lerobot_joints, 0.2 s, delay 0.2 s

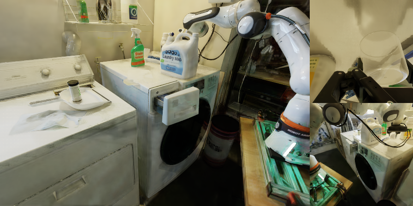R joints -40 46 3 -59 26 123 -64, 711 -460 64, 47 12 -88, -23 97 1, 63. Camera 332 720 312, 35 -80 -48, -91 -42 4
{"j1.pos": -40.5, "j2.pos": 46.3, "j3.pos": 3.2, "j4.pos": -58.9, "j5.pos": 25.8, "j6.pos": 122.6, "j7.pos": -63.6, "grip.pos": 72}

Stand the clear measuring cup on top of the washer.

{"j1.pos": -40.8, "j2.pos": 46.8, "j3.pos": 3.7, "j4.pos": -61.3, "j5.pos": 26.7, "j6.pos": 126.5, "j7.pos": -65.1, "grip.pos": 25}
